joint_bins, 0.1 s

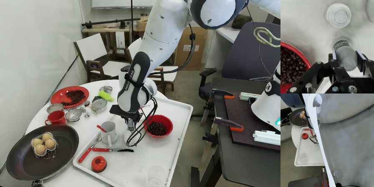R joints 13 68 -11 -99 35 164 71, 575 -21 68, 0 -2 -100, 99 -10 0, 35. Camera 361 566 731, 21 -78 -59, -96 -26 0

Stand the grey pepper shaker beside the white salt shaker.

129 128 128 128 129 128 129 0
